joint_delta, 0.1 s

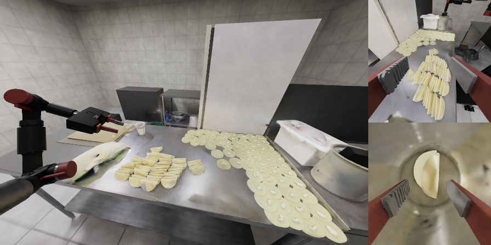R joints 1 22 2 -28 89 84 -15, 441 -839 82, 14 -6 -99, -43 -90 0, 56. L joints -148 -69 81 -82 -87 117 42, 531 331 308, 11 -89 -43, -99 -13 1, 60. Torso joints 650. Base. Camera 100 2 583, 87 0 -50, 0 -100 0

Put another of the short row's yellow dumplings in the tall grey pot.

R598506497501442568502501 L500500500500500500500499 B500500500
